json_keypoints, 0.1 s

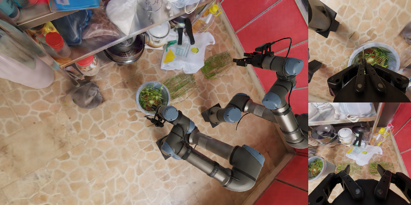R 374 -316 582, 51 0 -86, -2 -100 -1, 88. L 311 234 324, 5 -8 -100, 83 56 0, 3. Camera 415 509 1404, -4 -25 -97, -47 -85 24
{"right": {"points": [312.4, -315.2, 685.1, 374.8, -261.7, 582.4, 372.6, -369.3, 581.4]}, "left": {"points": [305.1, 244.0, 443.0, 320.9, 240.5, 323.5, 302.1, 227.8, 323.6]}}

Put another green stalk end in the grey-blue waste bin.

{"left": {"points": [359.1, 202.8, 417.4, 374.9, 199.2, 297.9, 356.2, 186.7, 298.0]}}
